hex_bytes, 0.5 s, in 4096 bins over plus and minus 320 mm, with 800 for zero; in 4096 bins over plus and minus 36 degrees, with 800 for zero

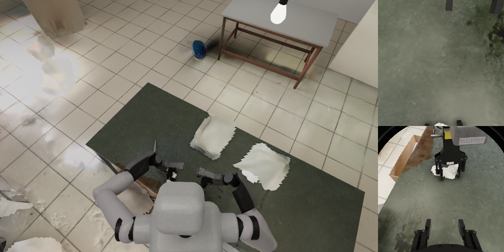R 53 1279 392, -68 71 19, 28 1 96, 48. L -101 1378 459, 42 90 -7, -17 0 -99, 47. Camera 1394, 0 85 53, 100 0 0

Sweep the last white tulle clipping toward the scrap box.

80080080080080080051E7547FE7B182F7F27C4504
